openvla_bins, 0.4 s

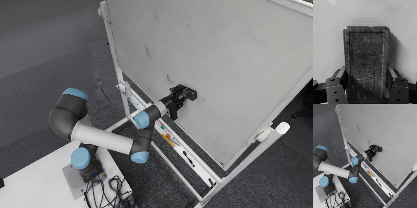R 151 -57 970, 78 -47 41, 19 80 57, 46. Camera 1300, 0 -61 -79

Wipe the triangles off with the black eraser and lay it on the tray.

116 123 142 128 128 128 17
